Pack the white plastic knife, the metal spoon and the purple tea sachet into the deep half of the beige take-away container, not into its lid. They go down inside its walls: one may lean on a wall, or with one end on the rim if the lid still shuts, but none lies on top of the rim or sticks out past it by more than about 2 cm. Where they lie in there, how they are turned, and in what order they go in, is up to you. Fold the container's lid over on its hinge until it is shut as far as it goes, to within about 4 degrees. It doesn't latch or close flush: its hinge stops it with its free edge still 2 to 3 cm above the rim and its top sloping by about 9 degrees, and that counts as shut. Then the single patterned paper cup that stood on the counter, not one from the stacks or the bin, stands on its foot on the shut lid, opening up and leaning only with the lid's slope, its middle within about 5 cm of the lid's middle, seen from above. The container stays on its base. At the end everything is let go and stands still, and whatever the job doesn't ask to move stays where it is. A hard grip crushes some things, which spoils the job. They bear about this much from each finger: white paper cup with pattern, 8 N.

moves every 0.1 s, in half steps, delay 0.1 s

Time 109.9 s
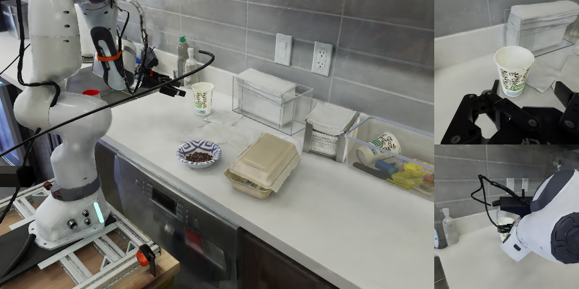C530 R466644606587541528530502405089e406531507

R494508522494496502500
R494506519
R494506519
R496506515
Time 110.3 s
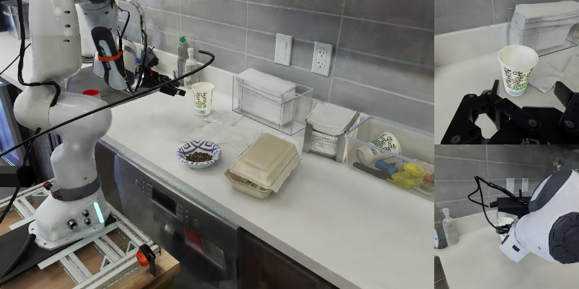C530 R465644608586541529532501405089e407531507

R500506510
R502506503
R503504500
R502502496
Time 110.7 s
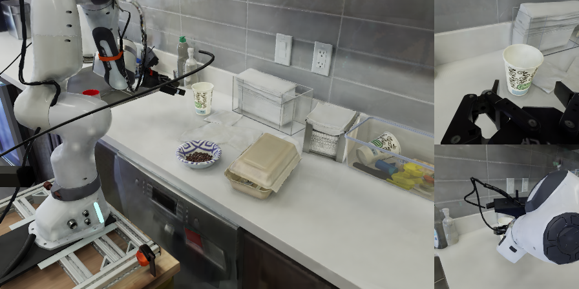C530 R465645610586542529532500405089e407532509

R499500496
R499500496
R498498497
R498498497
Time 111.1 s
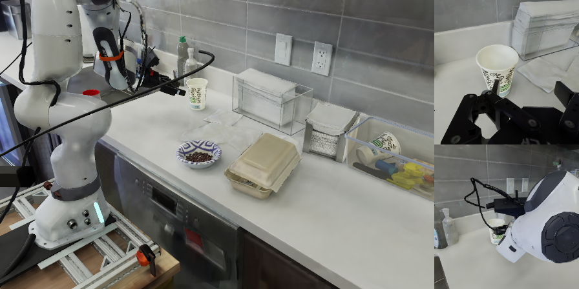C530 R465645610586542529532500405089e407532509

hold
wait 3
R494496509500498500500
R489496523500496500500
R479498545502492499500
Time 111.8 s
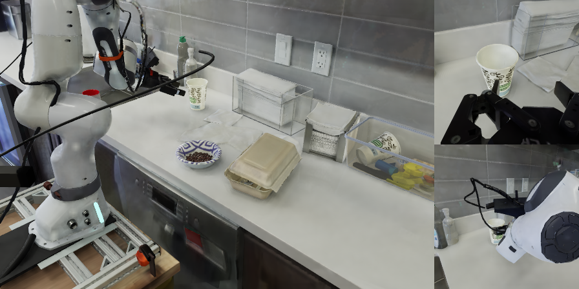C530 R464645610586543529532500405089e407532509

R471500561502490499500
R472504563500490500500
R476508558499490498500
R486512542499492498500
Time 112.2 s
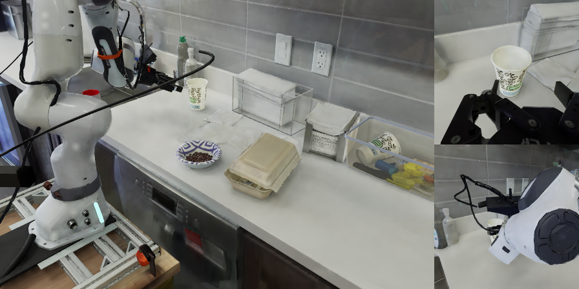C530 R460643617584543533536500407089e407533511

R495512526
R497510517
R500508513
R498506511
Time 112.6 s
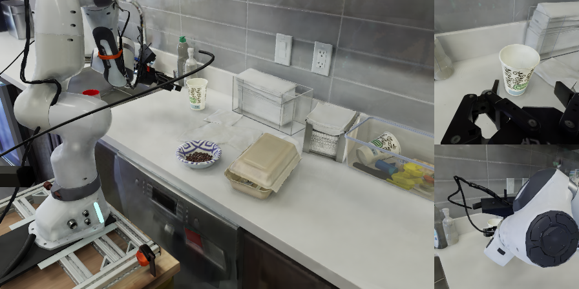C530 R460644619584543533537500407089e407534513

R498506511
R498504511
R502504509
R502502506
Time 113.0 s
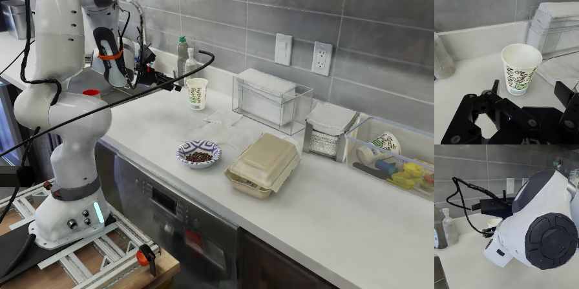C530 R459645620584543534538499408089e407534513

hold
hold
hold
hold
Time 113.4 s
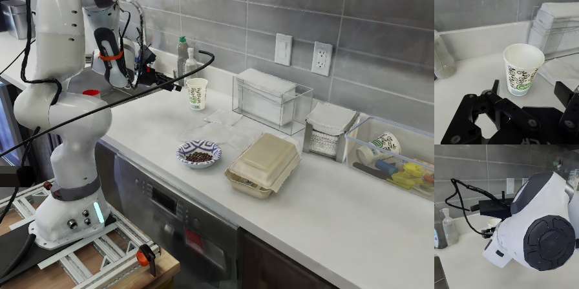C530 R460645621584542535539499408089e408534514

hold
R508512501
R519524506
R540550513
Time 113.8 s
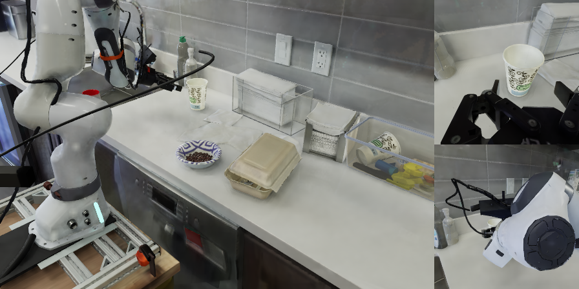C530 R460645621584542535539499408089e408535515

R555570521
R566574528
R572570534
R573554535
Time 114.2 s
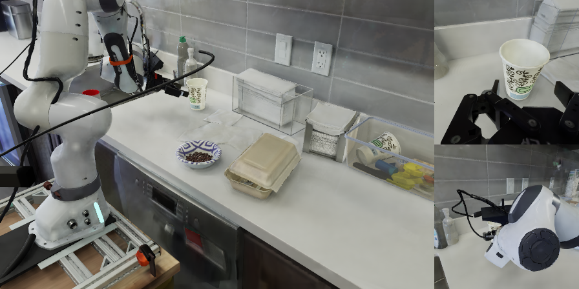C530 R469654623584541535539499408089e411539521

R572540537
R559524533
R547516527
R529508519
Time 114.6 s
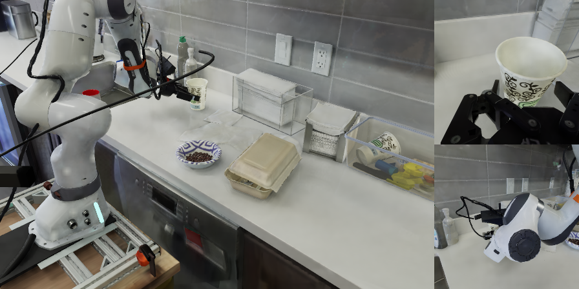C530 R479659627584541535538499408089e416544526

R514506512
R505504506500500503491
R501504504500500503491
R501504502500500503494
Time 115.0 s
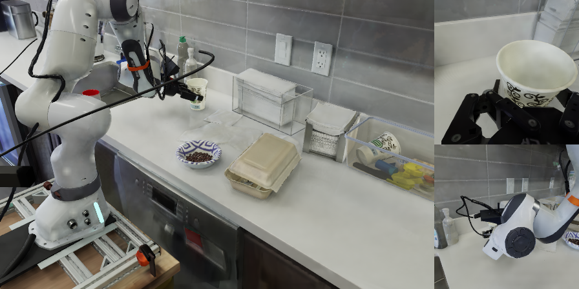C530 R480659629584541535538500408080e417545527

R500504500
R502504499
hold
hold
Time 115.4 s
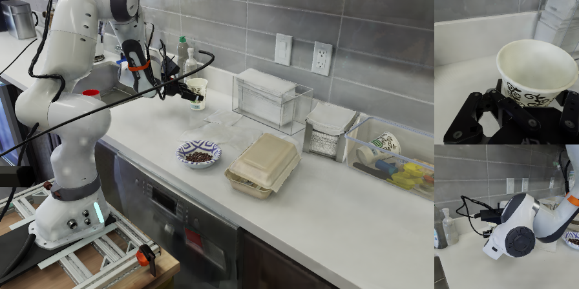C530 R480659629584542535538500408080e417546527

hold
hold
hold
hold
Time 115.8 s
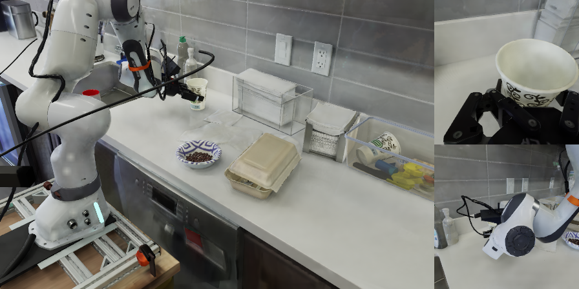C530 R480659629584542535538501408080e417546527

hold
hold
hold
R500484500
R500468500
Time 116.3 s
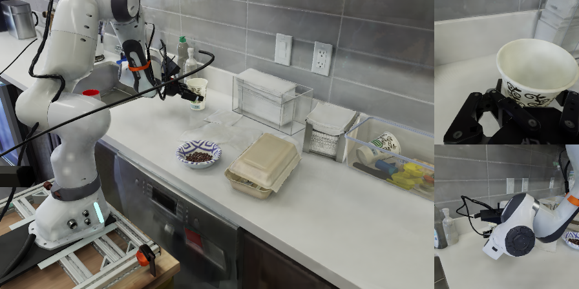C530 R480659629584542535538500408080e417545526

R499450498
R498438494
R502416479
R505398466
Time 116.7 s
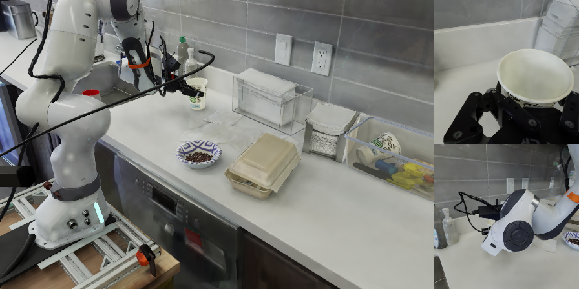C530 R481653631584541535539500408080e417543524

R518396427498514504500
R528400390499524506500
R535414359499530508500
R541426343499532506500
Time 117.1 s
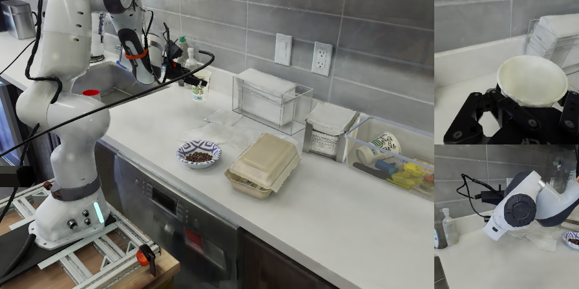C530 R486640623586543529531500405080e415537515

R544432334499532506500
R544436328499534506500
R544436328499534506500
R543436329499534506500
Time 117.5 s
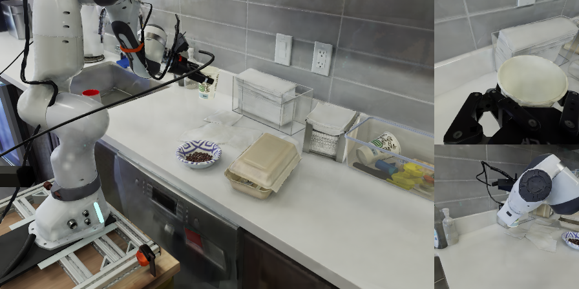C530 R495631603588546515517501401080e413530503

R541440330501534504500
R540446329501534504500
R540454329499536506500
R540462329499536506500
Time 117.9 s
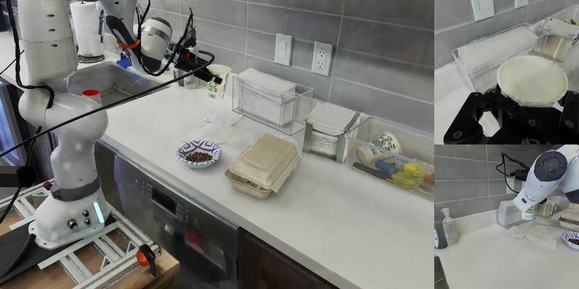C530 R503624585588547503503501400080e410527493

R540470329499536506500
R540478329502534506500
R538488330502534506500
R540492331500534507500
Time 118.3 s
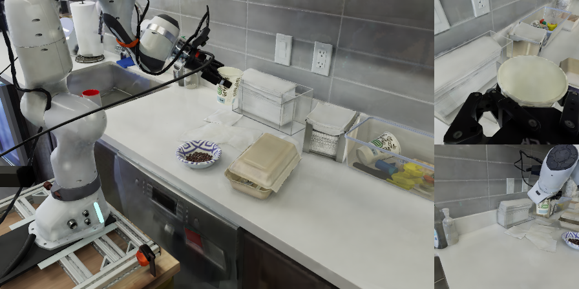C530 R514620560586549486484501401080e407524484

R536496334500534507500
R536496337500534507500
R536498339502534506500
R536498339503534508500
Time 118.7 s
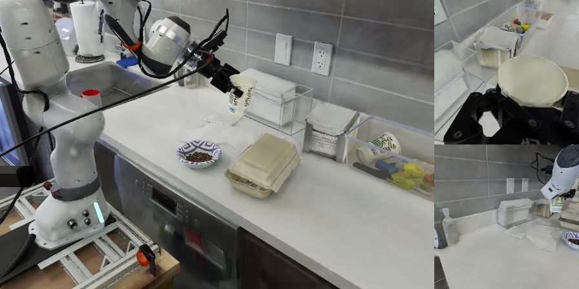C530 R523620538582551472468500405080e406524478

R535498342503534508500
R536498344503534508500
R534500348503534508500
R535500349503534508500
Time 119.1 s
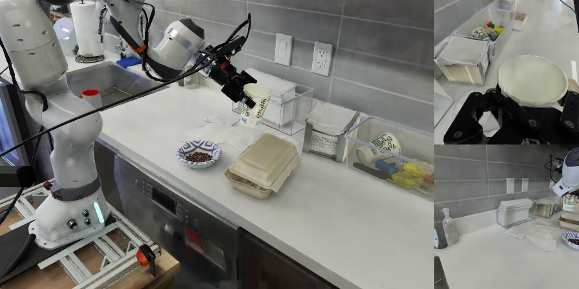C530 R531620514575552459453498412080e406524475

R533508363503532508500
R533516376503532508500
R521536415504524505500
R512556449504514505500
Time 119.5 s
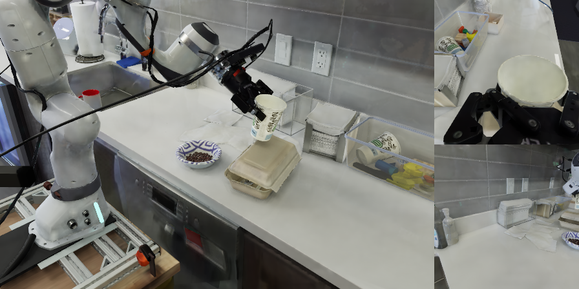C530 R537620494567554448440497420080e408524474

R503562480504508502500
R499558496506506501500
R498548501504504499500
R498540501505502496500
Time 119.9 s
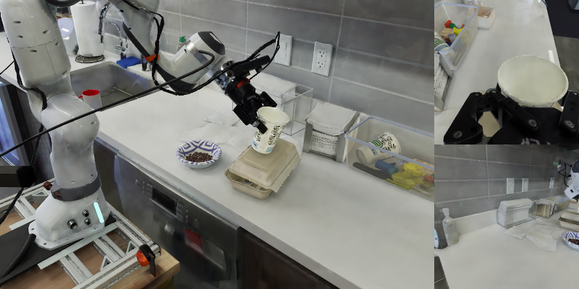C530 R537629492564556447439495421080e412525477

R500526500505502496500
R499518498505502496500
R499510498505502496500
R500504497506502495500
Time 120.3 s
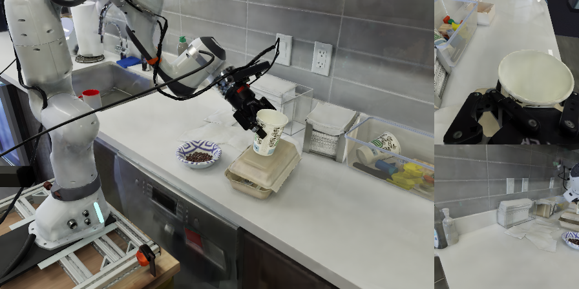C530 R537631492564556447439495421080e414525478

R500504497506502495500
R500504497505502496500
R498504497
R496504498
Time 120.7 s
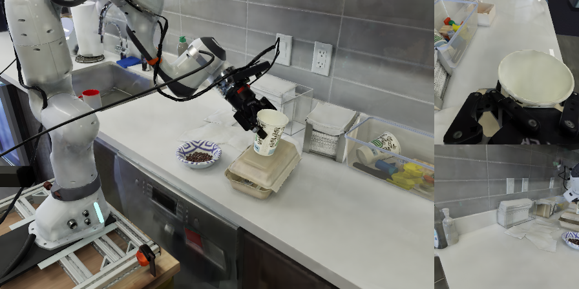C530 R537631492564556447438497421080e414525478

R496504501
R494504502
R494502502
R496500501
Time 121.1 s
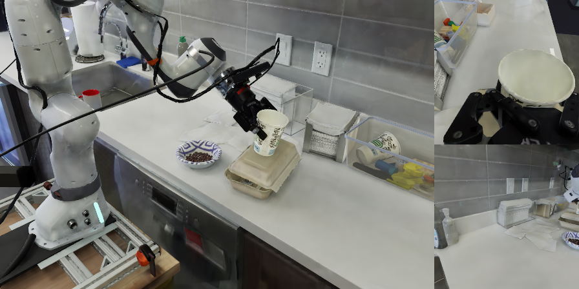C530 R537632492564556447438498422080e414525478

hold
hold
hold
R499498498500502500509
R499498498500502500509
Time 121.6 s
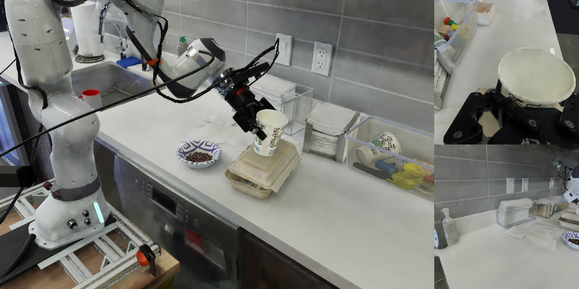C530 R537632492564556448438497422083e414525478

R499498498500502500506
hold
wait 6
R487488512
R474476522
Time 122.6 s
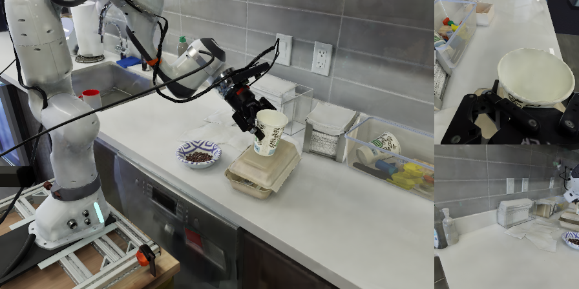C530 R537632492564556447437498422089e413525478

R453464540
R436458552
R413454567
R396454574
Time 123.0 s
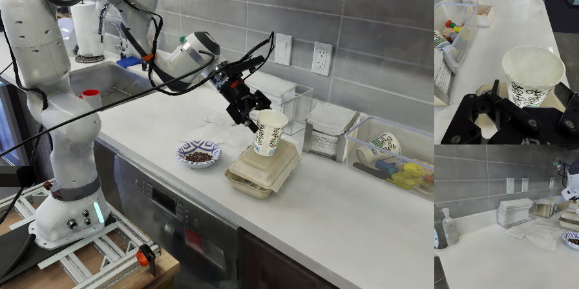C530 R530627499564555446436499423089e409524476

R403460564497494502500
R418466551497494502500
R449478522497496502500
R472488506
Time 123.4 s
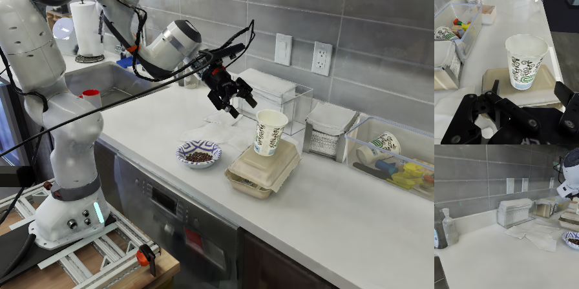C530 R518622509565555447437500423089e404524473

R488496497
R492498496498496504500
R493500498498496504500
R496498498498496504500
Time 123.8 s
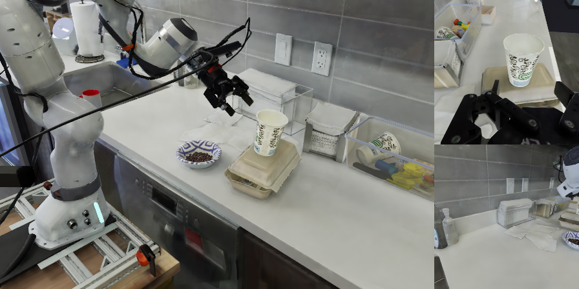C530 R517622509564555447437499423089e402524472

R497498500
hold
hold
hold
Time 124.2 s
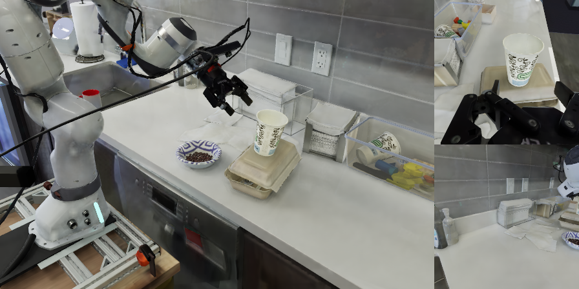C530 R516621509564555447438498422089e402524471

hold
hold
hold
hold
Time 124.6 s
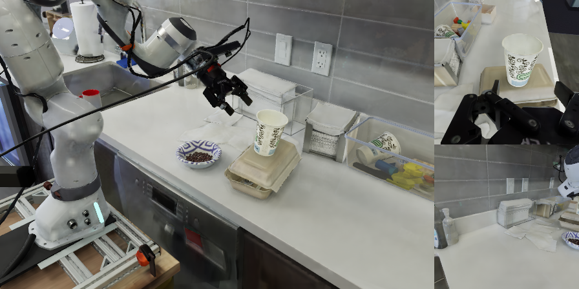C530 R516621508564555447438498422089e401524471

hold
hold
hold
hold
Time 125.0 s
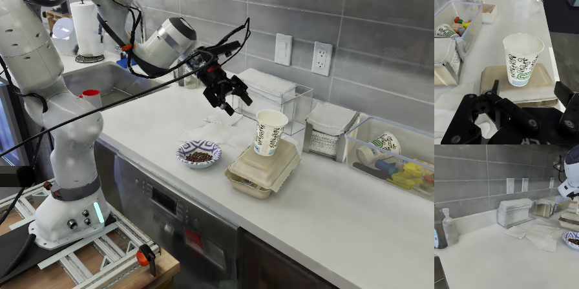C530 R517621509564556447438498422089e401524471

hold
hold
hold
hold
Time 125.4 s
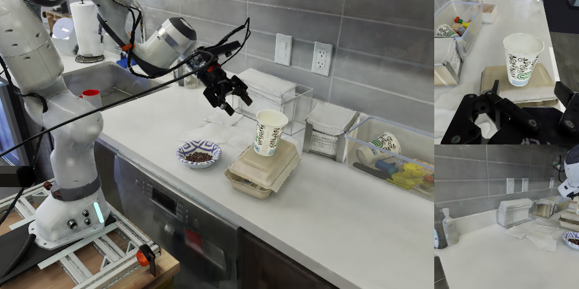C530 R517621509564556448438498422089e401524471

hold
hold
hold
hold
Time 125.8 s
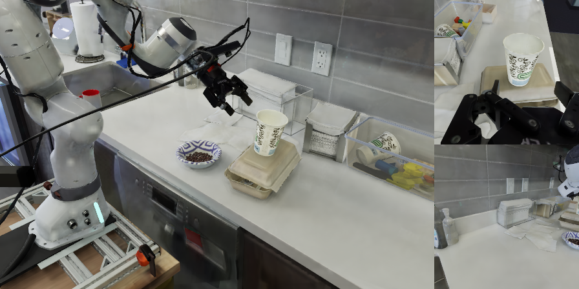C530 R517621509564556448438498422089e401524471

hold
hold
hold
hold
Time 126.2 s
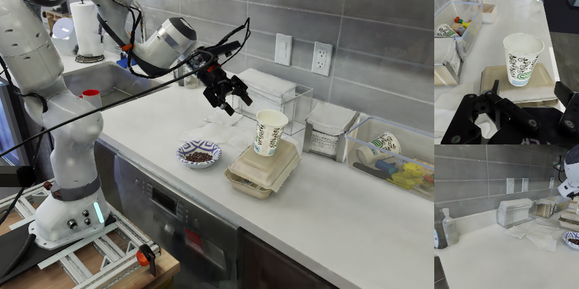C530 R517621509564556448438498422089e401524471

done
